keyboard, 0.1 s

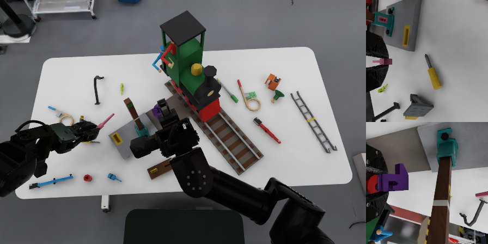R -74 739 364, -23 66 71, -34 -74 58, 28. L -317 780 306, 46 72 51, -75 1 66, 11. Camera 856, -1 92 39, 100 1 0

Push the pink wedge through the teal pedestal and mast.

R> a2 f12 w2 i1 l2 x28 L> d9 f1 s11 i1 e2 x11
